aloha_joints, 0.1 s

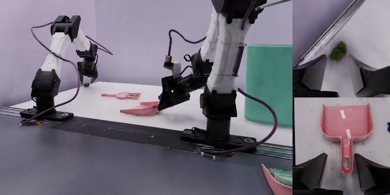R joints 25 69 15 12 -47 -30, 175 -95 45, 15 88 -46, 98 -19 -5, 60. L joints 15 133 98 -8 -24 -17, 547 512 38, 54 56 -63, 69 -72 -5, 50. Camera -676 -364 280, 90 37 -23, 38 -93 0
[0.263, 2.324, 1.713, -0.142, -0.413, -0.290, 0.59, 0.441, 1.207, 0.259, 0.217, -0.813, -0.523, 0.71]

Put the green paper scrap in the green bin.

[0.341, 2.255, 1.656, -0.043, -0.024, -0.003, 0.59, 0.434, 1.105, 0.447, -0.116, -0.690, -0.469, 0.71]
